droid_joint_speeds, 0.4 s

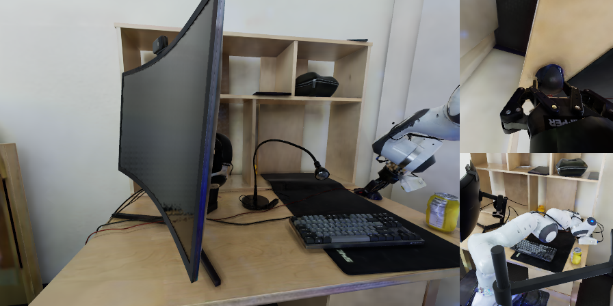R joints -37 70 8 -56 30 144 -74, 756 -399 15, 51 15 -85, -28 96 1, 69. Camera 21 417 362, 97 -16 -17, -16 -99 1

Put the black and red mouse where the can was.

[0.00, 0.00, 0.00, 0.00, 0.00, 0.00, 0.00, 0.67]
